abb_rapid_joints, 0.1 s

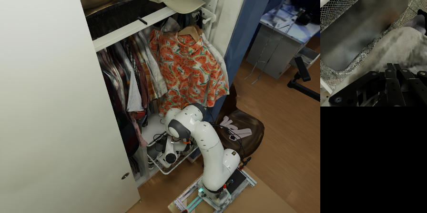R joints 7 39 -1 -141 -130 148 1, 393 -10 -132, 39 -36 -85, -69 -72 -1, 5. Camera -71 483 1409, 45 -37 -81, -64 -77 0
MoveAbsJ [6.7,39.2,-0.8,-140.9,-130.3,147.6,1.0], vmax, fine, tool0;
g_MoveTo 5.5;

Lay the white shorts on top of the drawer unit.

MoveAbsJ [7.3,34.6,-1.2,-143.5,-128.6,148.4,-0.7], vmax, fine, tool0;
g_MoveTo 0.0;
